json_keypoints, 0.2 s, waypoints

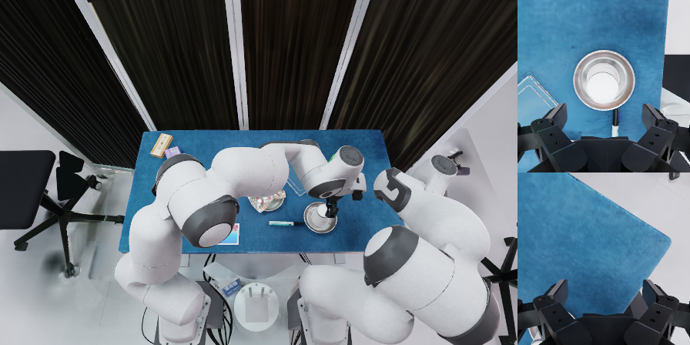R 312 -501 172, 3 1 -100, -85 -53 -3, 85. L 325 -260 167, 0 0 -100, -100 1 0, 85. Camera -119 -9 1199, 48 0 -88, 2 -100 1
{"right": {"points": [308.1, -501.8, 292.1, 356.4, -473.5, 173.8, 267.4, -528.6, 170.6]}, "left": {"points": [325.6, -259.7, 286.9, 272.8, -259.5, 167.1, 377.6, -260.3, 166.7]}}

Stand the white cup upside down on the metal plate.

{"right": {"points": [307.8, -501.8, 292.2, 356.3, -473.4, 173.9, 267.1, -528.7, 170.6]}, "left": {"points": [327.4, -262.4, 288.6, 274.7, -262.5, 168.7, 379.7, -263.3, 168.5]}}
